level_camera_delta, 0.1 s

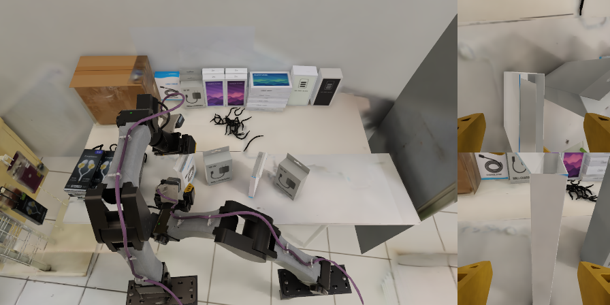R -173 796 381, 15 23 96, 99 -2 -15, 61. L -159 713 468, 41 88 24, 91 -37 -18, 70. Camera 895, -1 84 54, 100 1 0

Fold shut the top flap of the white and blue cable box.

R513506522503511496499 L504499500506499502499
